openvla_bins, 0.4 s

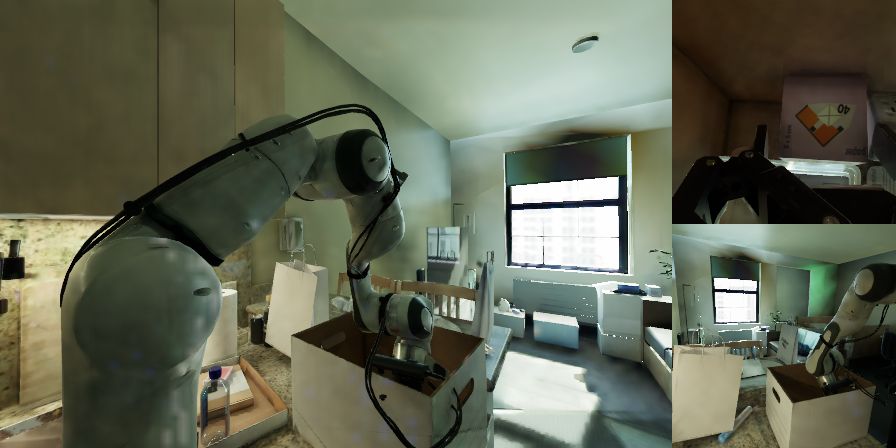R 124 484 557, -30 79 -53, -76 13 63, 78. Camera 541, -1 -100 1

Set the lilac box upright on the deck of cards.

128 128 128 128 128 128 225
